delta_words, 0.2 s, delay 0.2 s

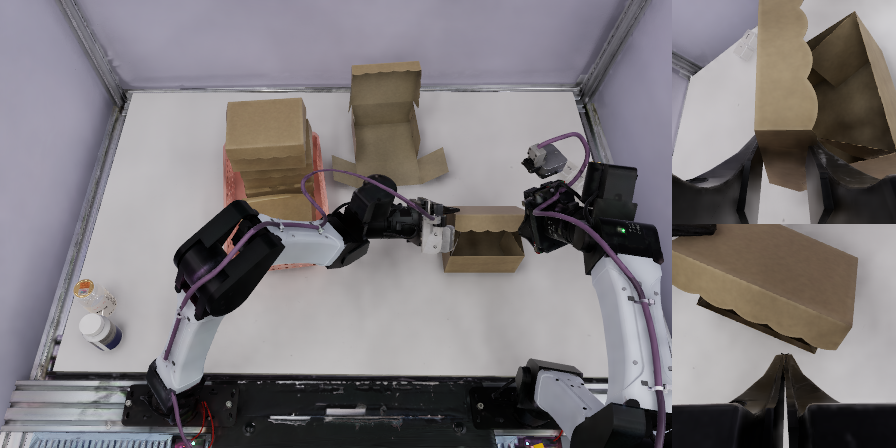R 307 771 435, -30 70 65, 92 1 40, 1. L 202 829 489, 98 16 10, -3 63 -77, 27. Camera 956, -2 87 50, 100 2 0

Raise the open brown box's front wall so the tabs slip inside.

R left 1 up 1 away 17 tipaway 1 ccw 5 tipleft 1 open 2 L left 3 down 3 near 8 tipaway 5 cw 1 tipright 1 close 3
